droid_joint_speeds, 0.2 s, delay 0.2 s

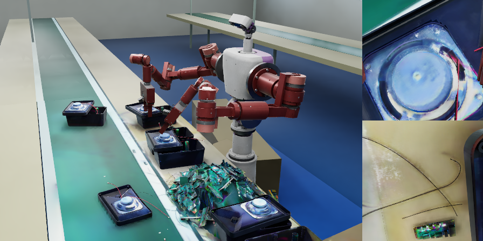R joints 157 -38 -126 -106 84 127 47, 386 -411 140, 1 0 -100, -3 -100 0, 92. L joints -6 87 9 -116 -57 73 -86, 400 -59 171, 46 -34 -82, -58 -82 1, 70. Camera 945 1677 874, -32 -88 -34, -94 34 0

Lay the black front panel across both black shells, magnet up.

[0.00, 0.00, 0.00, 0.00, 0.00, 0.00, 0.00, 0.00, -0.10, 0.00, -0.27, -0.06, -0.22, 0.20, 0.03, 0.24]
